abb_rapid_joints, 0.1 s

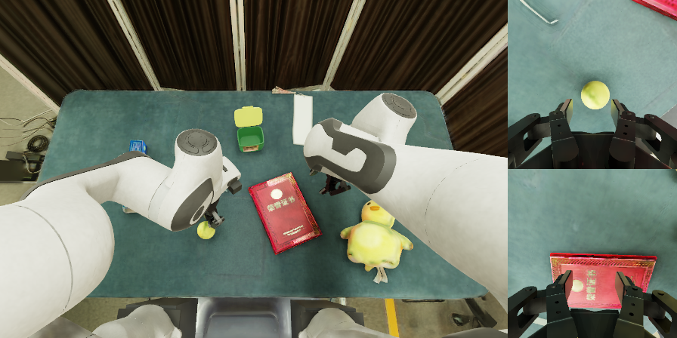R joints -11 -4 11 -150 21 138 5, 402 -214 123, -10 22 -97, -92 -40 0, 50. L joints -22 -10 -5 -158 -1 137 -22, 301 100 109, -18 10 -98, -75 -66 7, 48. Camera 139 -31 851, 38 0 -93, 2 -100 0
T_ROB_R: MoveAbsJ [-11.4,-3.9,11.4,-149.9,20.8,138.2,5.1], vmax, fine, tool0;
T_ROB_R: g_MoveTo 49.7;
T_ROB_L: MoveAbsJ [-22.2,-9.7,-4.7,-157.9,-0.9,136.8,-21.7], vmax, fine, tool0;
T_ROB_L: g_MoveTo 47.6;

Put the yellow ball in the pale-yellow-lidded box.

T_ROB_R: g_MoveTo 50.0;
T_ROB_L: MoveAbsJ [-22.5,-12.3,-4.6,-161.9,-1.5,137.8,-18.7], vmax, fine, tool0;
T_ROB_L: g_MoveTo 75.9;
